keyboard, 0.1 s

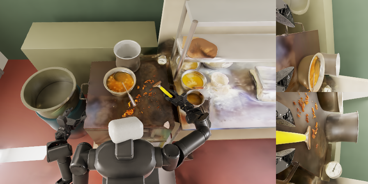R 274 1269 776, -58 25 77, 80 0 60, 53. L -408 1085 523, 21 26 94, 98 1 -22, 92. Camera 1301, 1 85 52, 100 -1 0

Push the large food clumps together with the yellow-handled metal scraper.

R> f2 w2 i1 x8
